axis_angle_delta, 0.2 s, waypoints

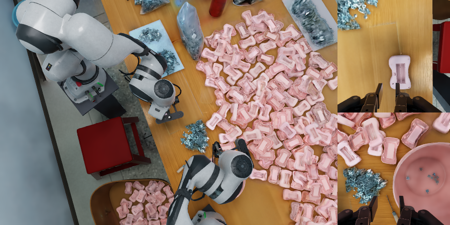R 208 -229 186, 3 8 -100, -34 -94 -8, 40. L 186 104 92, 0 1 -100, -92 38 0, 25. Camera 42 -102 1343, 11 14 -98, 77 -63 0

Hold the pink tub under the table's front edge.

right position: -0.2 0.0 -0.1; rotation: -0.27 0.65 0.71 0.1; gripper: 4.0
left position: -0.2 0.0 -0.3; rotation: 0.76 0.22 -0.61 0.2; gripper: 2.4
